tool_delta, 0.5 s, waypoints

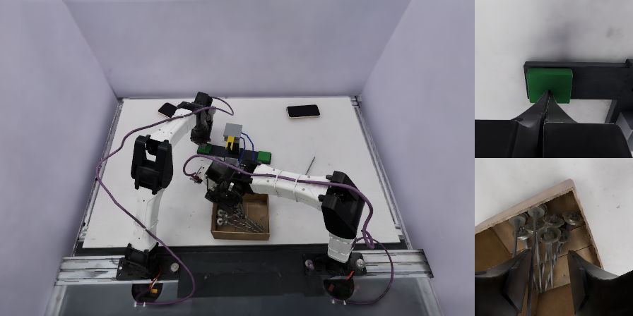R -32 833 345, -31 94 16, 46 0 89, 45. L -142 884 623, 5 95 30, 99 0 -17, 0. Camera 926, 0 85 53, 100 0 0

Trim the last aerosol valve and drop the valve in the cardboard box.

R507501496500504499501 L495500530501498500500
